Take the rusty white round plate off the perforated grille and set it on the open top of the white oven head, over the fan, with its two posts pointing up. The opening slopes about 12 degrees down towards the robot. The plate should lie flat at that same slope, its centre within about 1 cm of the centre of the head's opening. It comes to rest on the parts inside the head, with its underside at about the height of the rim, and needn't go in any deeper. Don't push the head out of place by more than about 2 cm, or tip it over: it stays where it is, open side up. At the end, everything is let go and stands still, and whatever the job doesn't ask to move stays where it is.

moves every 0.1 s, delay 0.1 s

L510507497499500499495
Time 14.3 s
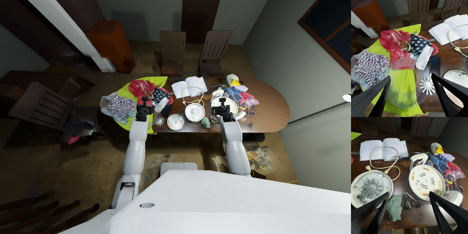C564 R593682358512562578598483499089e581652207 L442681359493561579599515497089e450652208 E500564

R499502499 L519514494498501499495
R499502499 L528521491497502498489
R499502499 L531525489497502498492
R499502499 L525523490497501498500
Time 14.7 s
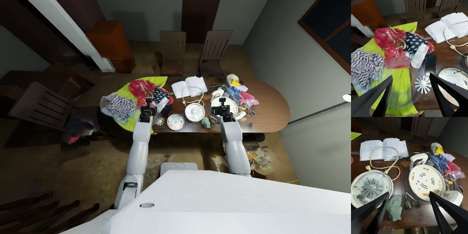C564 R593682358512562578598483499089e581652207 L450686358495563577599513495079e453652207 E500564

L524523490496501498490
L525523491495501497490
L527524491495501497495
L520518493497501498500
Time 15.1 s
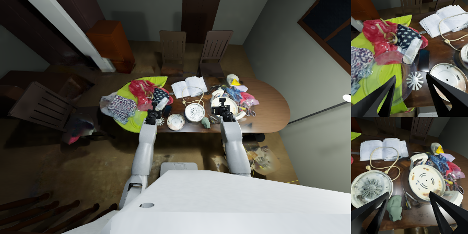C564 R593682358512562578598483499089e581652207 L460695354499567574599510493066e458652205 E500564

L520519493497501498490
L521523493496502497490
L524527492495502497495
L518518495497501498500
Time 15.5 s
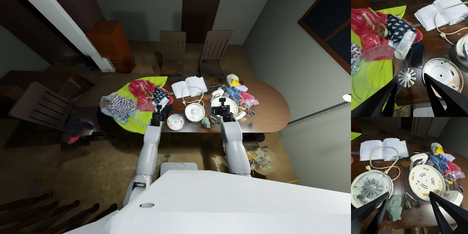C564 R593682358512562578598483499089e581652207 L468705351502572570599506490056e462652205 E500564

L519518497497501498493
L520523498497501498493e500500506
L521527497497501498500e499500507
L516520497498502498500
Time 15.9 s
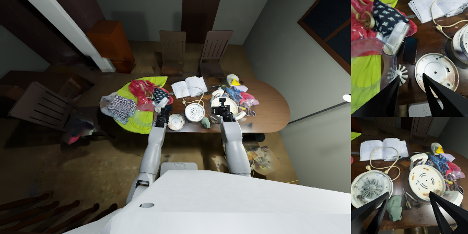C564 R593682358512562578598483499089e581652207 L478714349506575566599502488050e465652206 E500564

L506518499
L502517502499500500500
L504516502
L503512503
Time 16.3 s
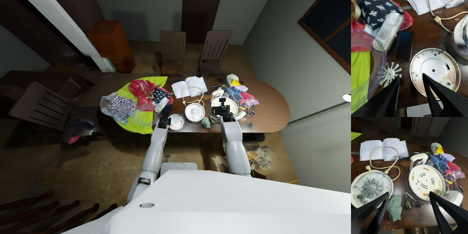C564 R593682358512562578598483499089e581652207 L481722348507577564599501487050e465652208 E500564

L504509502e495500505
L504507501e493500504
L502506501
L495506502
